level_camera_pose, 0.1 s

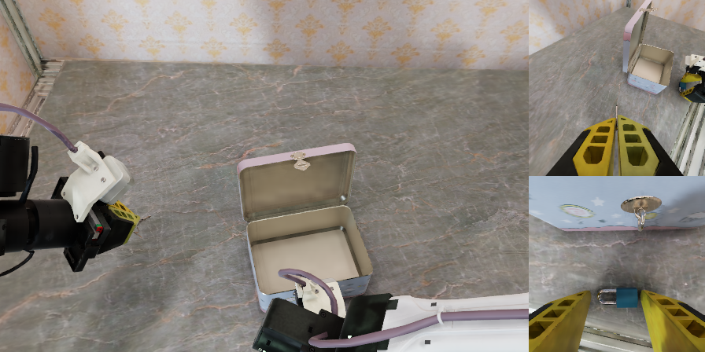R 66 683 215, -7 94 33, 98 1 18, 60. L -187 527 344, 64 62 45, 58 0 -81, 0. Camera 697, -1 78 62, 100 2 0
R516671304493594533598501518060 L453632336564562545558500419000

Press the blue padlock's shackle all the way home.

R518672303494594533598500518061 L453632336564563545558500419000
